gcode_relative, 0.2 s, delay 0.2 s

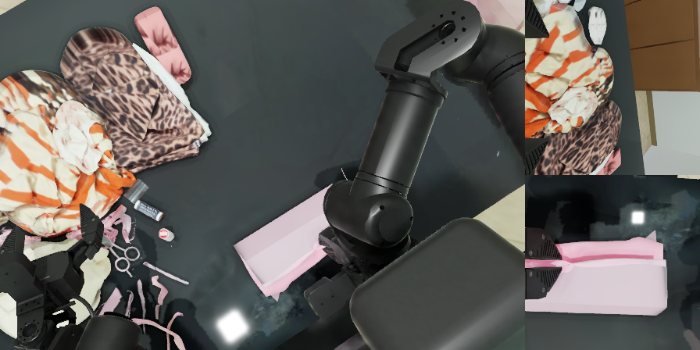R 174 -34 57, 26 8 -96, 97 1 26, 9. L 487 347 179, 80 -21 -56, -25 -97 0, 108. Camera 185 114 1066, 17 -11 -98, -56 -83 0

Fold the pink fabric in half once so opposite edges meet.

T1 G91 G1 X-2.2 Y-0.3 Z-5.7 A-0.6 B0.0 C0.0 S0.0
